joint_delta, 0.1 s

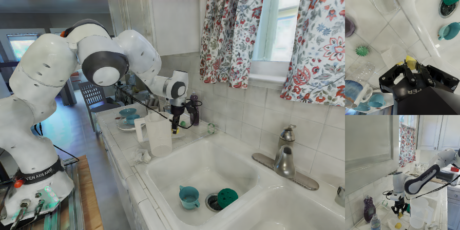R joints -39 51 51 -101 -39 124 -110, 616 79 61, -12 11 -99, -67 -74 0, 30. Camera 171 -684 532, 46 80 -39, 85 -52 -8

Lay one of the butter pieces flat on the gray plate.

R502504499505500499497499
